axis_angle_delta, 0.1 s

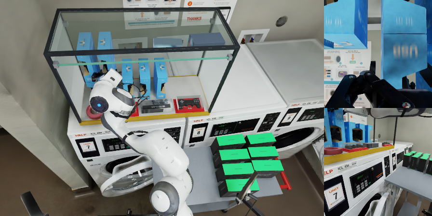R 776 173 271, 92 5 -39, -5 100 -1, 71. Camera 4 -12 1028, 58 -8 -81, -5 -100 7

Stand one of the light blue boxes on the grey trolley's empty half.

position: 0.2 0.3 -0.1; rotation: 0.82 -0.12 0.56 1.0; gripper: 7.1
